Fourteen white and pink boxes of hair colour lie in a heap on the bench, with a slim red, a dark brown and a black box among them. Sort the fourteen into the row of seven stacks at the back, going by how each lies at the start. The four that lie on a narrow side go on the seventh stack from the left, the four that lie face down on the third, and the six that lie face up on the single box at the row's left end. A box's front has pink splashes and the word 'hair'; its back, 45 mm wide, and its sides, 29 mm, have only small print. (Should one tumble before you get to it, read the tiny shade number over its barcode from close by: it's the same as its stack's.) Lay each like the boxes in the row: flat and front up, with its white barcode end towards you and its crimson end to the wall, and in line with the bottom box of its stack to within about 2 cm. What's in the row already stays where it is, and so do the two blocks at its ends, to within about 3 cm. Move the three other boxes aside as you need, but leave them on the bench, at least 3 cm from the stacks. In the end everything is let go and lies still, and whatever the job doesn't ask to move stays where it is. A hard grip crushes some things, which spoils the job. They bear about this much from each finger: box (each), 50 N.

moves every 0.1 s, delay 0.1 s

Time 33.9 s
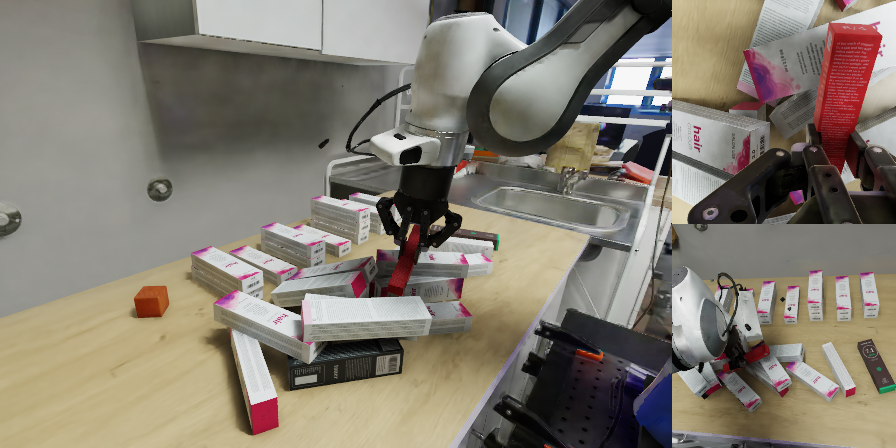C520 R530563386495599515592510462022e621436328

R469440412487508505490
R465466400486509504490
R463486395486510503490
R461502395485511502490
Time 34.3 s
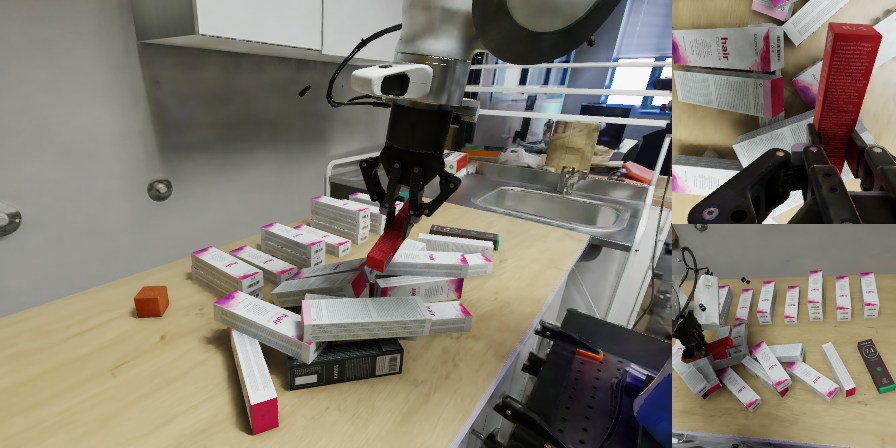C520 R519546364491599506588511453022e630438323

R460511397484511502490
R459524401484511502490
R458534405484511503490
R462552416485511503490
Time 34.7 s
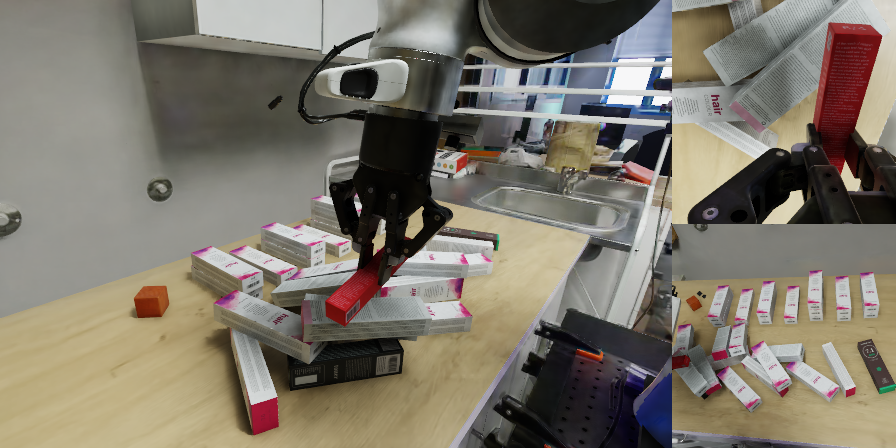C520 R508550336488599495582507443022e624437324

R466566425485511502490
R475571444487509501490
R483572459490507500490
R489557474493505500490
